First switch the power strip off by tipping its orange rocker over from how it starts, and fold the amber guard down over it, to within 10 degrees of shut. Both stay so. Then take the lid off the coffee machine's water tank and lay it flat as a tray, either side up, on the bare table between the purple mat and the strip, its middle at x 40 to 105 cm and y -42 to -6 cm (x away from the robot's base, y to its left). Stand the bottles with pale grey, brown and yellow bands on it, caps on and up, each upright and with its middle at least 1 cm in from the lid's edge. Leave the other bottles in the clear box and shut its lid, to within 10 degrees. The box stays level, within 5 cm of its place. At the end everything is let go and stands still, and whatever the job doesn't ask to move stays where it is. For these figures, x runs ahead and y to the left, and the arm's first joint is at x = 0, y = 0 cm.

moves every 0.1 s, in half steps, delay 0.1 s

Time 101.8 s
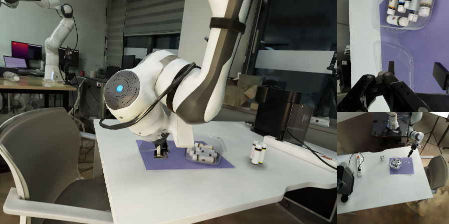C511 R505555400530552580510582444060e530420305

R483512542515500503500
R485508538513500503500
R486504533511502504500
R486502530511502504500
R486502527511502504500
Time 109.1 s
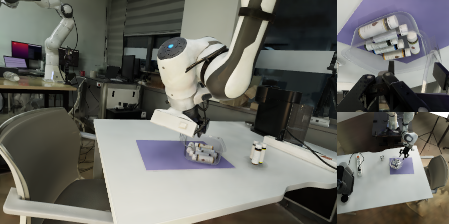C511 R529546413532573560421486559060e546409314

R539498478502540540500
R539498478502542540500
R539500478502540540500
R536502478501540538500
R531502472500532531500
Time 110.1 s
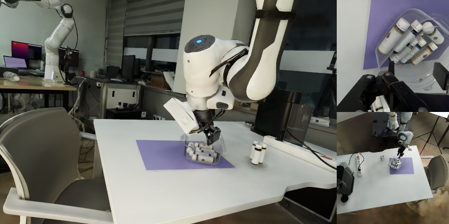C511 R538548406528580553452463580060e544407308

R498478434493500504528
R497454430485498504528
R494428424479494507526
R496400420475492508517e642390455
R495392416475490508508e659388454
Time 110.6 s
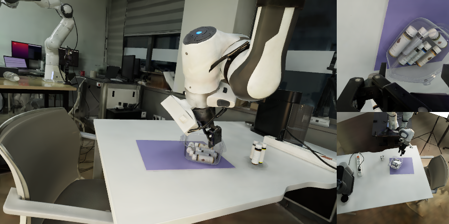C511 R536543399526582550452466581089e545403301

R494396411474490506500
R500428425478492505500
R503454441483494504500
R506476456488494502500
R505486468491496502500
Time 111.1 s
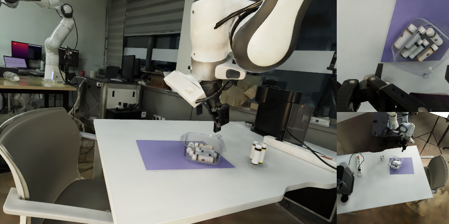C511 R535531391522587544451471582089e561392296

R504490476493496501500
R502490480494496499500
R503488485
R502490490
R503492495
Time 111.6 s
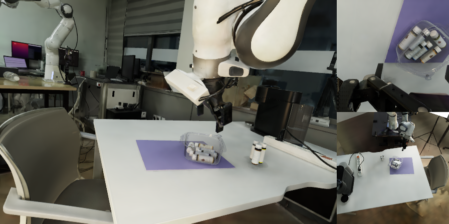C511 R535530388522588542450473582089e564391296

R503496500
hold
R500502503
R500504503
R500504503
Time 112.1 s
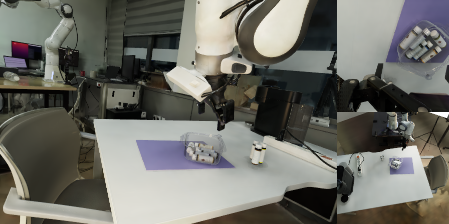C511 R536530388522588541450474582089e567390295

R500504503
R500504503
R500504503
R500504503
R500504503
R500504503
R498502504
R498500504
R495500504
R495498504
R495498504
R495498504
R497500503
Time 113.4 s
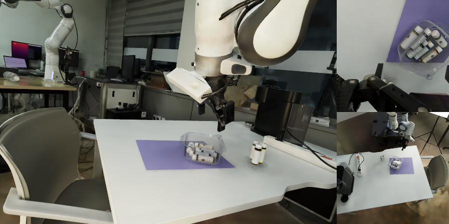C511 R536530388522588542450474582089e566390295

hold
hold
hold
hold
hold
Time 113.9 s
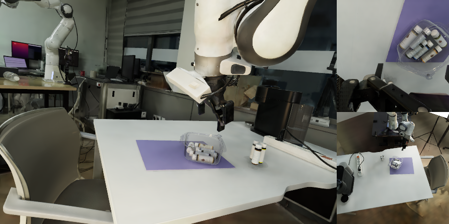C511 R536530388522588542450473582089e566390295

hold
hold
hold
hold
hold
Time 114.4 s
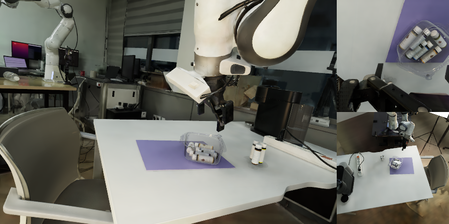C511 R535530388522588542450473582089e566390295

done
